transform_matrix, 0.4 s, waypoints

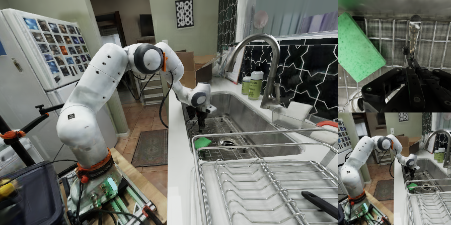R 635 -84 61, -9 7 -99, 70 72 -1, 6. Camera -49 -552 626, 59 68 -44, 70 -70 -12
matrix: -0.711 0.698 -0.085 0.635 0.694 0.716 0.072 -0.084 0.111 -0.008 -0.994 0.061; gripper: 0.006

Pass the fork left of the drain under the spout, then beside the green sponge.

matrix: -0.712 0.698 -0.078 0.640 0.693 0.716 0.078 -0.084 0.110 0.002 -0.994 0.057; gripper: 0.000
